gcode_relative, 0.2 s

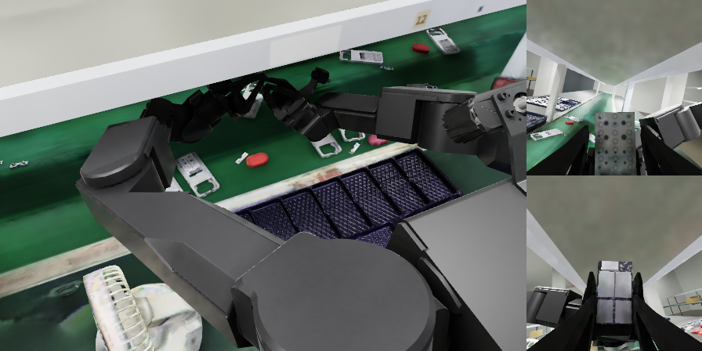R 543 31 252, 16 64 75, 98 -4 -17, 37. L 549 48 280, 7 -91 42, -98 2 20, 50. Camera -59 288 747, 59 -25 -77, -39 -92 0

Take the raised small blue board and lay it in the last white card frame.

T1 G91 G1 X0.0 Y0.0 Z0.0 A0.0 B0.0 C0.0 S33.1
T2 G91 G1 X0.0 Y0.1 Z-0.5 A0.0 B0.0 C0.0 S51.3
